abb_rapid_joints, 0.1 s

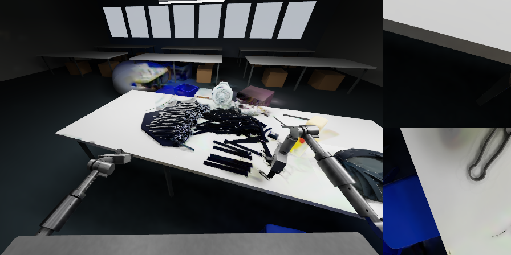R joints 114 -76 -80 -80 34 105 -50, 531 -474 129, 0 1 -100, 83 -55 -1, 78. L joints 76 110 -96 -84 8 45 -14, 670 444 108, 75 -1 -67, -1 -100 0, 78. Torso joints 312. Base. Camera 79 -2 801, 79 -1 -61, -1 -100 0
T_ROB_R: MoveAbsJ [114.2,-76.3,-79.9,-79.8,34.3,104.7,-49.5], vmax, fine, tool0;
T_ROB_R: g_MoveTo 78.0;
T_ROB_L: MoveAbsJ [75.9,110.1,-96.4,-83.7,7.6,44.6,-14.3], vmax, fine, tool0;
T_ROB_L: g_MoveTo 77.9;
Set_torso [312.0];
Set_base [0.0,0.0,0.0];

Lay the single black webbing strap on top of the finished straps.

Set_base [9.6,0.2,0.6];
